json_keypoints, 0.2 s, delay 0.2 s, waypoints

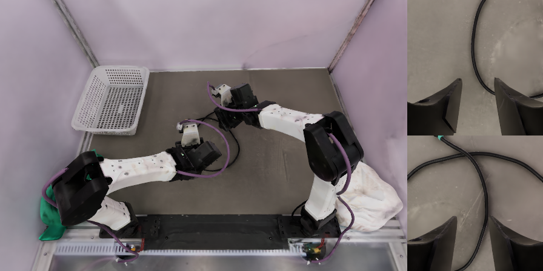R 390 -36 82, 47 50 -73, 70 -72 -5, 41. L 243 87 82, 74 8 -67, 15 -99 4, 41. Camera -112 20 855, 49 3 -87, 0 -100 -3
{"right": {"points": [333.4, -96.2, 168.6, 368.6, -13.9, 83.0, 411.2, -57.8, 80.1]}, "left": {"points": [153.6, 76.8, 162.1, 247.2, 56.6, 83.5, 238.0, 117.1, 80.9]}}

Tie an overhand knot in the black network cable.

{"right": {"points": [359.8, -83.4, 169.8, 392.8, -0.5, 85.1, 433.6, -35.3, 83.9]}, "left": {"points": [157.6, 65.4, 158.9, 257.2, 61.5, 87.0, 244.7, 113.6, 86.8]}}
